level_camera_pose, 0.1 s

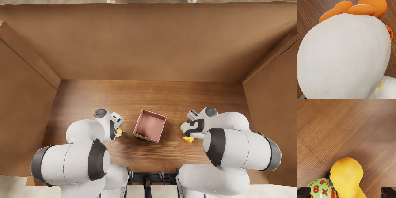R 333 1108 300, 0 100 0, 66 0 -75, 78. L -248 1094 257, 7 99 -13, 61 6 79, 53. Camera 1223, -1 91 42, 100 1 0
R583777325500600500566500425078 L438773314507599487561506579053

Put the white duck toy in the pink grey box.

L446771315509599487571503571012
